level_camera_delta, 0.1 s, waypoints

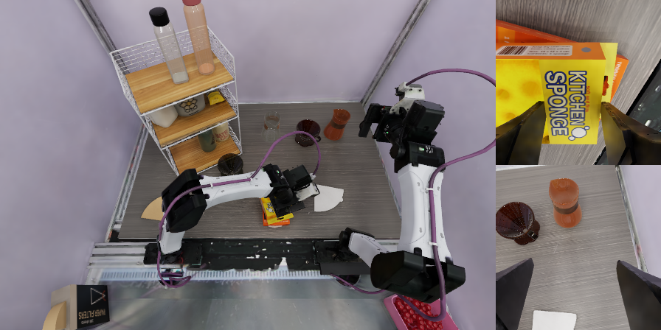R 395 547 449, 12 43 89, 99 0 -14, 86. L 97 776 267, 29 95 9, 28 1 -96, 53. Camera 855, -2 87 49, 100 3 0

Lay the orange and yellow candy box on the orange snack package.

R500500501500500500500 L503505505500499498497
